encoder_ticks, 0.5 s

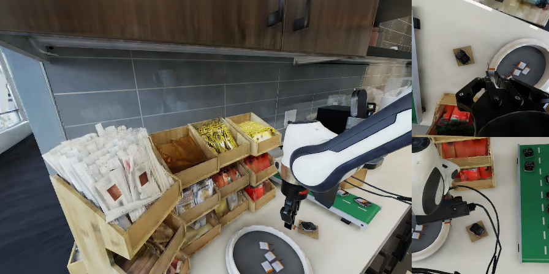R joints -14 -16 20 -154 10 138 -17, 393 42 71, -2 2 -100, -23 97 3, 21. Camera 167 491 528, 81 -49 -32, -53 -85 -4
1890,1862,2278,295,2167,3622,1859,21

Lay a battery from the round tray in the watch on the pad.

1899,1877,2112,240,2082,3698,1293,0
